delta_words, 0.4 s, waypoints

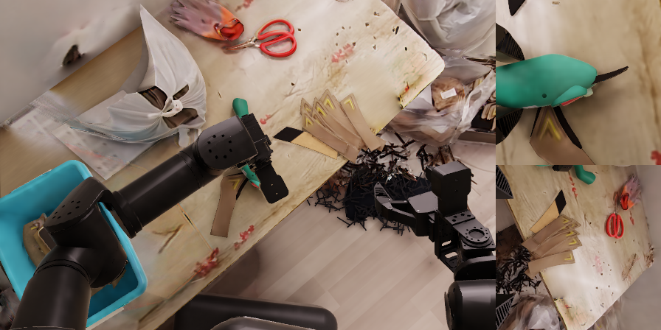R 289 851 173, -22 71 67, 95 1 31, 94. L -6 1057 263, -6 99 12, -88 0 -47, 50. Camera 1074, 0 97 22, 100 0 0

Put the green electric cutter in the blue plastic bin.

R right 0 tipaway 0 L right 1 up 12 near 1 tipaway 0 close 18
